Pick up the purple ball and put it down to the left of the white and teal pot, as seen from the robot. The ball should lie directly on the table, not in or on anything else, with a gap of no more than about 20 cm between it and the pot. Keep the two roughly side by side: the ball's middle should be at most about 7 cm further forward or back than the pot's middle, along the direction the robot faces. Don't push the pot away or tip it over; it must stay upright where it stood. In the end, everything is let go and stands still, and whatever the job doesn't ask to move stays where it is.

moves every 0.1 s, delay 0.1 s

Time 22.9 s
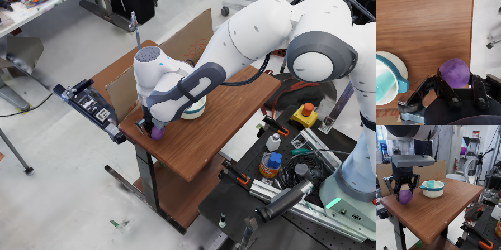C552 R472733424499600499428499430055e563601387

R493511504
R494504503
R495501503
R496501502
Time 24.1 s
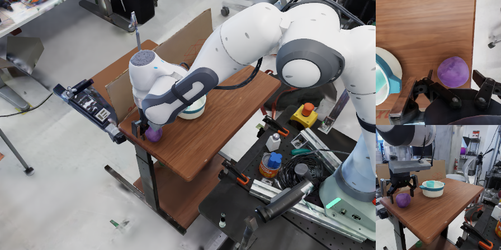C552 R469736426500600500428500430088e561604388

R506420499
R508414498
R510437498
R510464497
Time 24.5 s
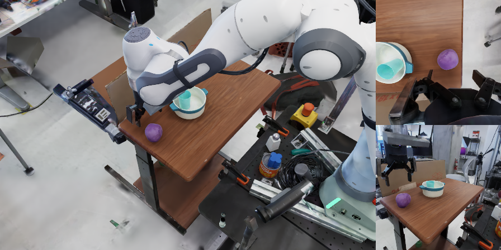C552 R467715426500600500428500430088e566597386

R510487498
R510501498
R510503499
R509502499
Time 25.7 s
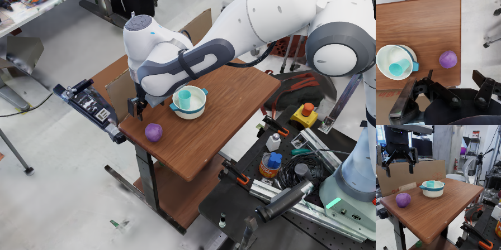C552 R470708425501600500428500430088e570593384

hold
hold
hold
hold
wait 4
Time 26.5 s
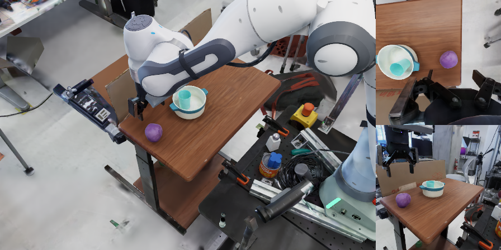C552 R470708425501600500428501430088e571593384

hold
hold
hold
hold
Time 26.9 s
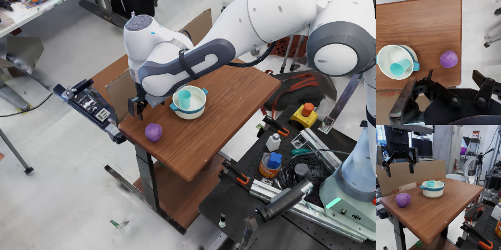C552 R470708426501600500428501430088e571593384

hold
hold
hold
hold
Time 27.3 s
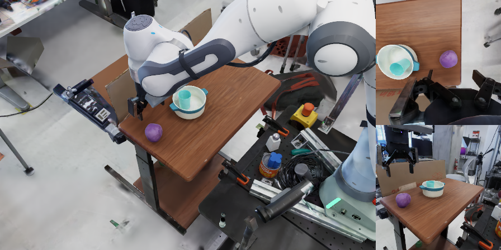C552 R470708426500600500428501430088e570593384

hold
hold
hold
hold
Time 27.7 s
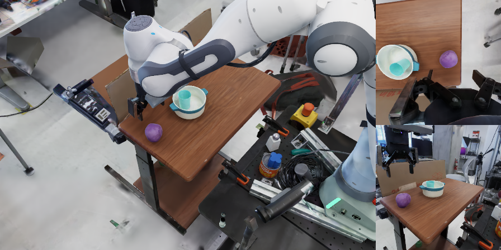C552 R470709426500600500428501430088e570593384

done
